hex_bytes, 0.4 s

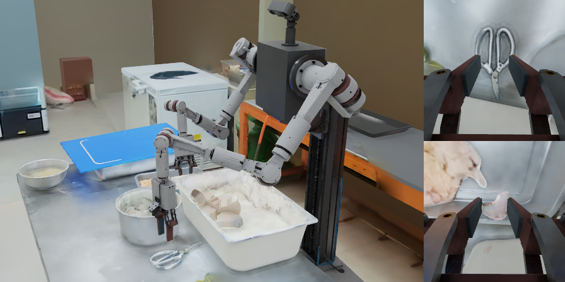R -111 848 1843, 6 99 -13, 93 -1 36, 36. L -152 810 1333, 0 100 0, -64 0 77, 40. Camera 915, 0 34 94, 100 0 0

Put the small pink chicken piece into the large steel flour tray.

7D67FC66E80080080095380080080080080080079B
